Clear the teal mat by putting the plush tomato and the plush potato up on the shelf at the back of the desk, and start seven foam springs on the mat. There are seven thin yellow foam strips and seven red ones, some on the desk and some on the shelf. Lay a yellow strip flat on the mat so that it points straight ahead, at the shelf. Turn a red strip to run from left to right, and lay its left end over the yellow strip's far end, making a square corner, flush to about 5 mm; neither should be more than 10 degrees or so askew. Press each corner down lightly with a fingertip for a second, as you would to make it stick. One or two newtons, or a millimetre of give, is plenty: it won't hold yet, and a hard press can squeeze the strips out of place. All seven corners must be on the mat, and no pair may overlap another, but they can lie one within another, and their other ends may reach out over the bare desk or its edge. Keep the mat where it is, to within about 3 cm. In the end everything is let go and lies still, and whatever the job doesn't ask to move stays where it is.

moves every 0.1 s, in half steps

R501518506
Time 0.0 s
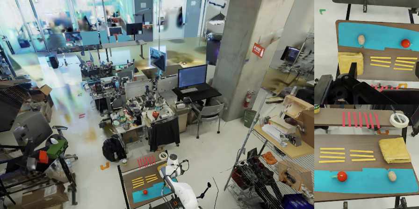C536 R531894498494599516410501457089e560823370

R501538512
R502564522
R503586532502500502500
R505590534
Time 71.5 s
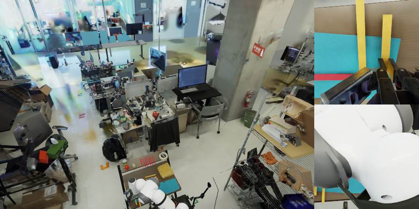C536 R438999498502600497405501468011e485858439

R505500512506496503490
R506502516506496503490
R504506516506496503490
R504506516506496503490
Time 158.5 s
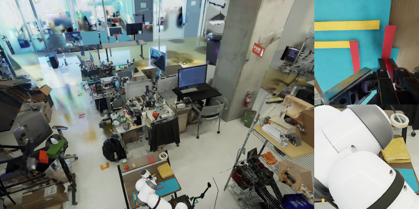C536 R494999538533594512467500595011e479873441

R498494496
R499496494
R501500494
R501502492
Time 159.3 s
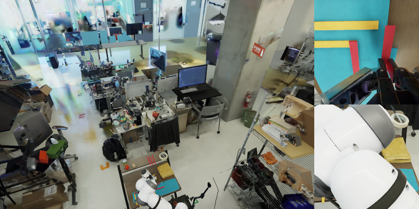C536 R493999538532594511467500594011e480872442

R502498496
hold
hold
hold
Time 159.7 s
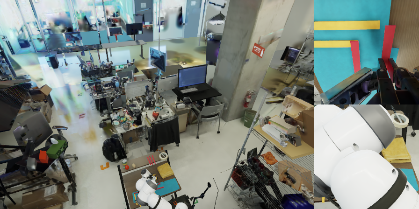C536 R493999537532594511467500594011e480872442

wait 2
R503504494
R505506487502498500490
R506508483
R504508483
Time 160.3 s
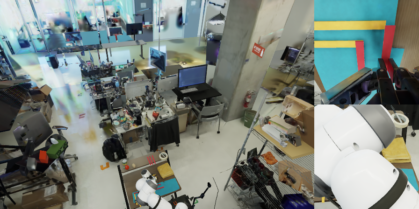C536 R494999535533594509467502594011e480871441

R503508488
R501510490506496499490
R501510494506496499490
R500508498506498499490
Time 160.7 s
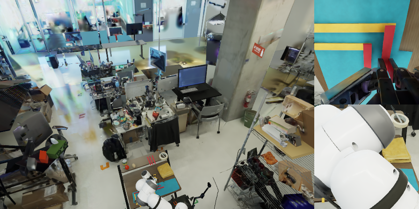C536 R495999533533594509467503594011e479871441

R500504504506498501490
R499502508506498501490
R499500510506498501490
R499500510506498501490
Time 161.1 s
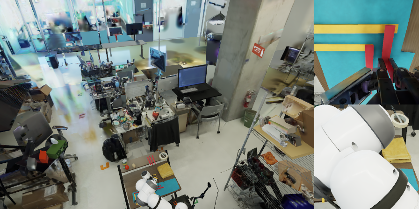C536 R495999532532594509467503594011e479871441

R499500510506498501490
R499500506
hold
hold
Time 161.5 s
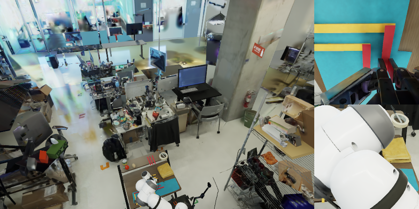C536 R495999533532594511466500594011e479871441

R500500500502500500514
R500500500500500498511
R500494500500500498511
R500490500
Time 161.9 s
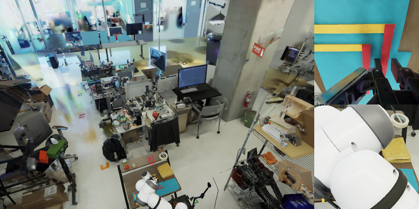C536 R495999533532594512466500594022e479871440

R496480498498500504500
R492470497497500508500
R481470494492500521500
R471474491487502533500
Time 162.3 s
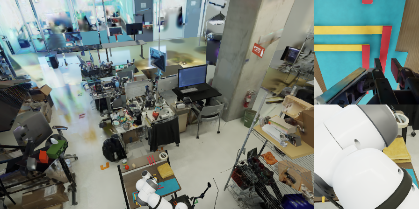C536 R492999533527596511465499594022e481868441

R465484490484502542500
R461488490483502546500
R461490492486502538478
R461494490489502529478
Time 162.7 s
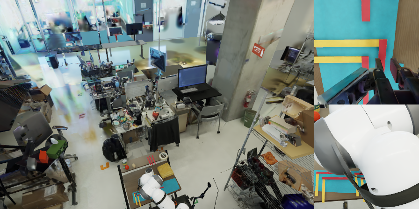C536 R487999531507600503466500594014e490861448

R463498488492500519480
R469504487493500513491
R477512488495500507500
R485518491
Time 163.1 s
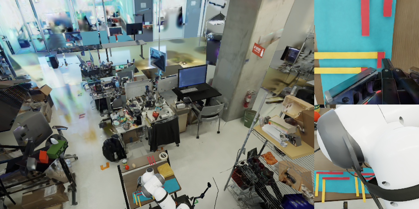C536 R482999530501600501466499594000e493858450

R490520497
R492522501
R498522504
R501524508
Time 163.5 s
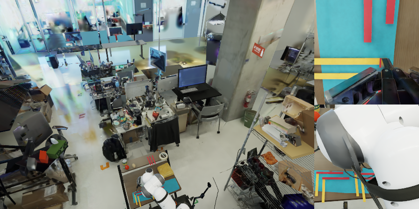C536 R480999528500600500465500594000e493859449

R505524510
R505526512
R505524512
R505524512
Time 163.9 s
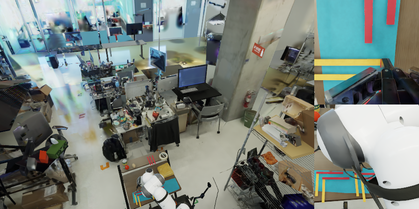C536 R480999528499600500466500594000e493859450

R505522514
R505522514
R503520514
R501516512
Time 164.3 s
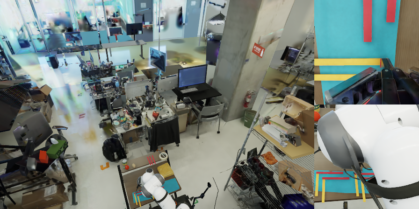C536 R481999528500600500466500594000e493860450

R499510508
R496504504
R496498500
R498496498
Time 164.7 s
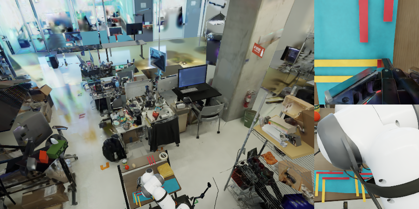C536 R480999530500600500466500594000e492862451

R500494496
R501496494
R501496494
R501496494
R501496494
R501496494
R501496494
R501496494
R501496494
R501496494
R501496494
R502496496
R500496496
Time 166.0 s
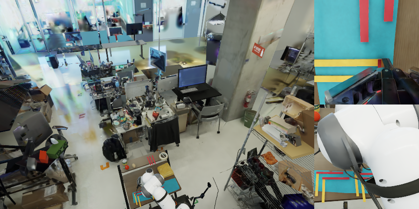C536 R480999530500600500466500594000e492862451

R500496498
hold
hold
R500502498
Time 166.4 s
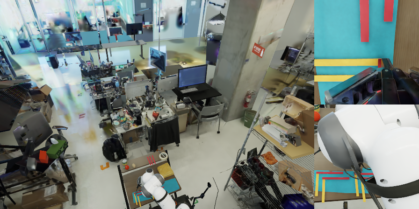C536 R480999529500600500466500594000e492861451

R502506498
R502506496
R502508498
R502508498
R502508500
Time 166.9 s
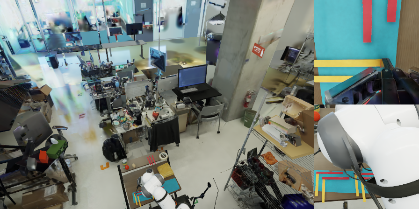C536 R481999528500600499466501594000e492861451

R502508502
R502508502
R502508504
R502508504
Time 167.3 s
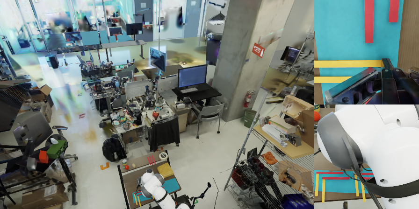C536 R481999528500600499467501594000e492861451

R501506506
R501506506
R501506506
R501506506
R501506508
R503506508
R503506508
R503506508
R501506506
R501504506
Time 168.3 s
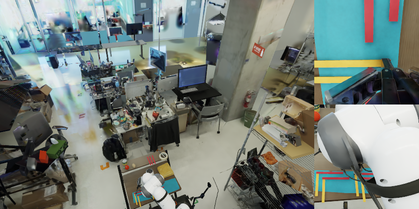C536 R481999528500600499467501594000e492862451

R498502504
R498502504
R498500504
R498500504
R498500502
R498502502
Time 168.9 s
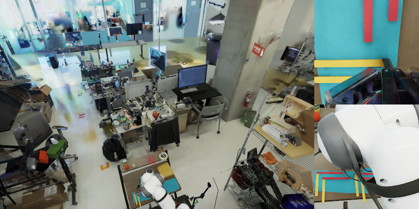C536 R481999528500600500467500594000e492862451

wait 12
R502494496
R503486492
R505474491
R505462491
R504448500
R505438510
R505436534500502498500
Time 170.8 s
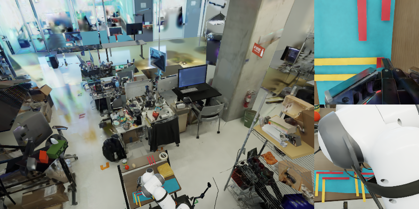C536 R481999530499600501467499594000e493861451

R504442554
R504452556
R503464570496504496529
R506478580496506496529
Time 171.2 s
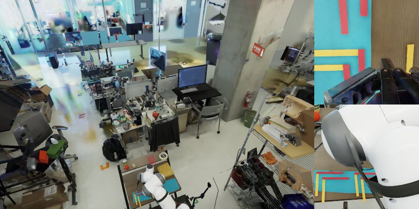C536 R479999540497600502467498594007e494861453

R507488588495506494527
R508496596497506492517
R506500600497506492507
R504500600497506492500
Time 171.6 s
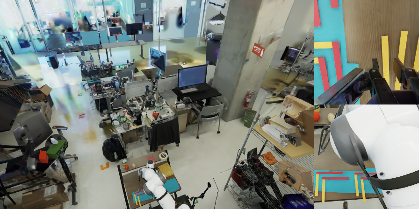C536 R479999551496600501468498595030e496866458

R502508600497506492500
R502512598497506490500
R503514588497506490500
R503526570499504490500
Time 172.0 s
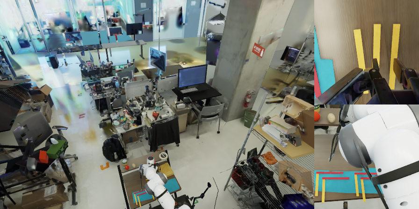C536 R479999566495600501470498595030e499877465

R503534550499504490500
R503532532499502490500
R504526518499502490500
R503518510497502490500
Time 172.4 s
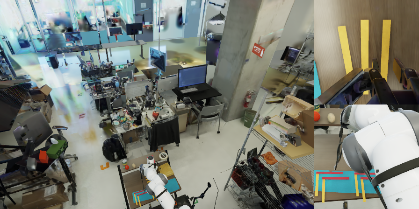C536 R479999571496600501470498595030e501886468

R503512506497504490500
R504508504497504492500
R506506501497504492500
R508504499497502492500
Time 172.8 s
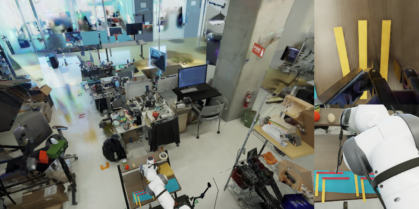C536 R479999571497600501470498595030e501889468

R506502499497502492500
R504502500497502492500
R504500500497504492500
R506500497497504492500
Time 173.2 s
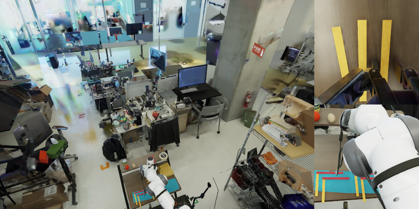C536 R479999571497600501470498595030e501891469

R506498497497504492500
R506498497497504492500
R506500497497502492500
R506502497497502492500
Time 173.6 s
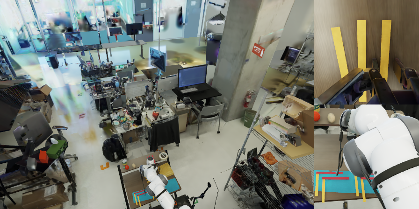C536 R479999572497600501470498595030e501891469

R506502497497502492500
R506502495497502492500
R506502495499502492500
R506502495499502492500
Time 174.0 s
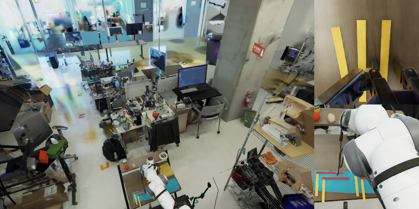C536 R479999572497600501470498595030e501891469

R506502495499502492500
R506502495499502494500
R506502495
R506502495
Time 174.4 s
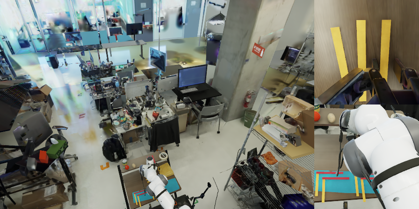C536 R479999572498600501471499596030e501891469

R506502495
R506502495
R506502495
R506502495498502498470
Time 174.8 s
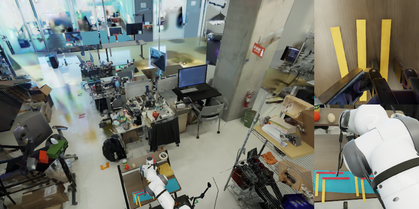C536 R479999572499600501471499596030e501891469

R504502496498500498470
R504502498500500498473
R504502498500500498483
R504482498500500500489
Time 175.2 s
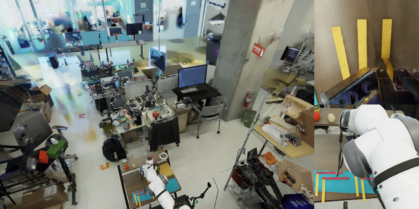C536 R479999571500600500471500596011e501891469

R506464495500500500489
R524440483500496500489
R543416469500492500490
R556410456498476500490
R563414445500462502490
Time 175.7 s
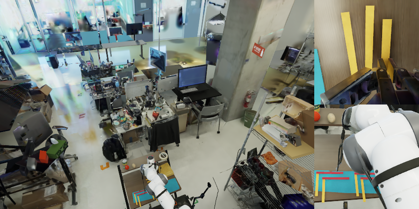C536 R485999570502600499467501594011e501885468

R568430437500450504490
R571446430500446504490
R569458427500444504490
R565464427503442506490
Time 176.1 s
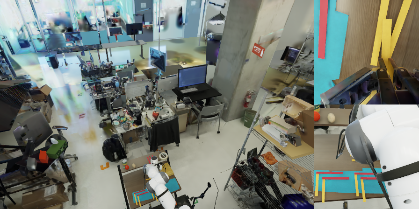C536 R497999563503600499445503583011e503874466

R561464429503440508490
R561464431503440508490
R564462433503442508490
R564462435503442508490
